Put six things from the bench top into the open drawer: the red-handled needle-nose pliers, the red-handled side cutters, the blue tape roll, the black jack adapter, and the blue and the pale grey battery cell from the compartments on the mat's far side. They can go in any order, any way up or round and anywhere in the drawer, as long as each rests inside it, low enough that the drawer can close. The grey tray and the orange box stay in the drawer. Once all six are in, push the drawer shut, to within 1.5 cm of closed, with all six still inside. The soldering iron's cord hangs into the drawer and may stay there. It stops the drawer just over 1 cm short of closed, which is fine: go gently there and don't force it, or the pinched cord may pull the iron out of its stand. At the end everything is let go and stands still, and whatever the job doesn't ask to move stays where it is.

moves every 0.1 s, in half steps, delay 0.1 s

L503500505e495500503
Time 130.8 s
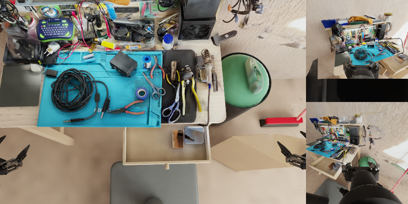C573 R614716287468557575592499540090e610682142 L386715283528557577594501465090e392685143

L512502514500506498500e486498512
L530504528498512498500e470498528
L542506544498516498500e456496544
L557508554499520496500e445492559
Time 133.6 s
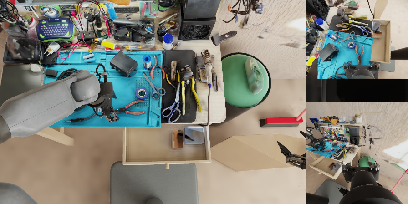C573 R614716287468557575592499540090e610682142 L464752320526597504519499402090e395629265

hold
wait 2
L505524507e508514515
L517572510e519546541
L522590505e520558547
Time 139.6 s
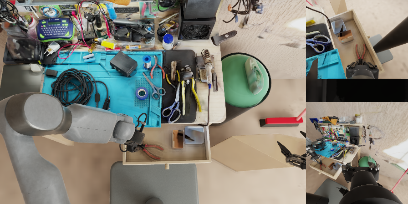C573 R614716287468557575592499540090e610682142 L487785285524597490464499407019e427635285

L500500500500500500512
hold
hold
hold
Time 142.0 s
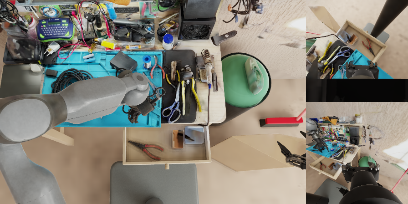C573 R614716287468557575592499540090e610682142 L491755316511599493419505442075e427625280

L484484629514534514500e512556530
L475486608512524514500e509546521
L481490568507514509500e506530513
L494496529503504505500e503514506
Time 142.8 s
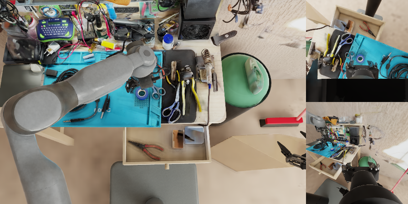C573 R614716287468557575592499540090e610682142 L487752340499600500407499463075e429637286

hold
L500526502e503516506
L502574502e510542517
L501590496e513550520
L497556494e509528511
L498512502
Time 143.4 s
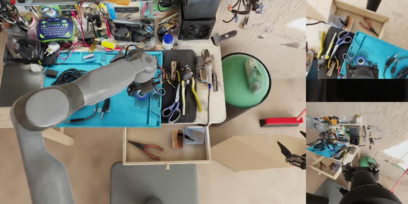C573 R614716287468557575592499540090e610682142 L487764340499600500407499463075e431642289

L499498504
hold
hold
L500498502500500498460
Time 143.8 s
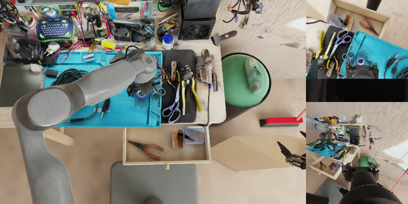C573 R614716287468557575592499540090e610682142 L487764340499600500407499463075e431643289

L500498502500500500460
L498500500500500500460
L500500500500500500460
L500500500500500500460
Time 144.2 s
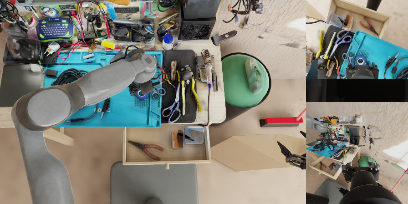C573 R614716287468557575592499540090e610682142 L487764341499600500407499463055e431643289

L500500500500500500460
L500480500
L500460498
L513430476
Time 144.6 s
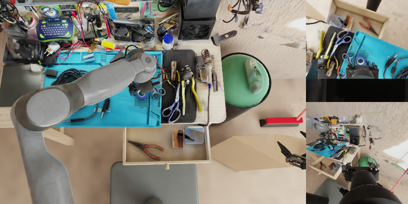C573 R614716287468557575592499540090e610682142 L487762340499600500407499463055e430641288

L525416451e469462479
L536416430e467464477
L541426421
L544430413
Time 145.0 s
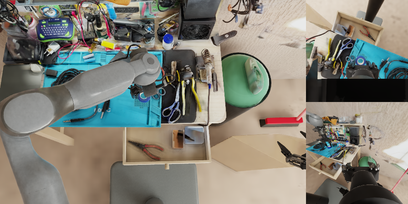C573 R614716287468557575592499540090e610682142 L491747331499600500407499462055e426634284

L540432413
L524460447
L509486481e494500497
Le494510503
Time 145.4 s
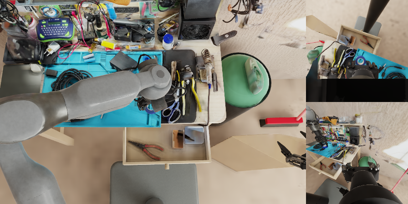C573 R614716287468557575592499540090e610682142 L497736318499600501407499463055e425626281

hold
hold
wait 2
L504522484500504502490e501516508
L516568446497516504490e505550525
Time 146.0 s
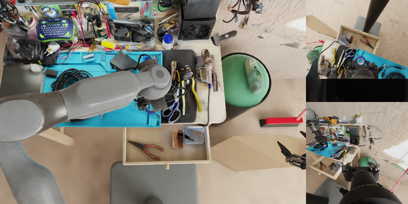C573 R614716287468557575592499540090e610682142 L497737318499600501407499463055e424629282

L533614393495528505490e511590540
L550628359496536501490e516614545
L556604356497536495490e515610534
L545562395497524494490e509576519
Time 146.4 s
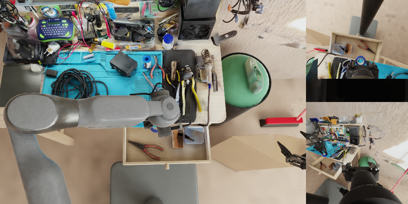C573 R614716287468557575592499540090e610682142 L504757300497600502402497481055e426644288

L523524449497510495490e505534507
L508504487
hold
hold
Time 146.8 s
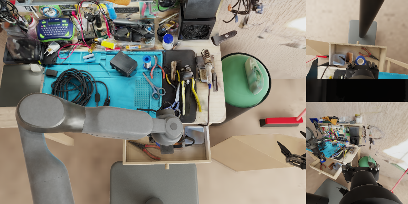C573 R614716287468557575592499540090e610682142 L508762290499600500401499488055e428654290

hold
L504546513e507528505
L502632533e524580513
L492662529e530596514
L484598510e515556506
L495524503
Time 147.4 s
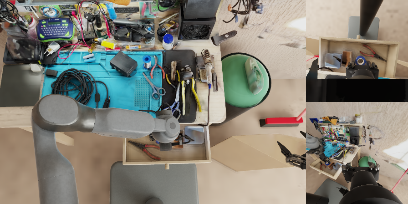C573 R614716287468557575592499540090e610682142 L508783295500600500401500488055e431664292

hold
hold
hold
L502500502500500500514
L502500502500500500513
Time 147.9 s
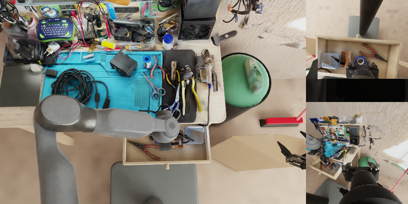C573 R614716287468557575592499540090e610682142 L508785295499600500401499488055e431666292

L502500502500500500512
L500500500
hold
hold
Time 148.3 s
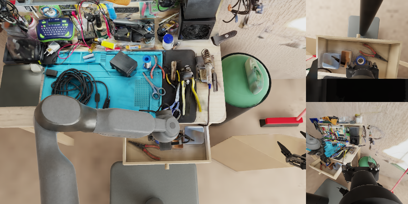C573 R614716287468557575592499540090e610682142 L508785295499600500401499488066e431665292

hold
L500480500
L500460500
L500430502
L498414500e469470492
L493406507502488498508e461470489
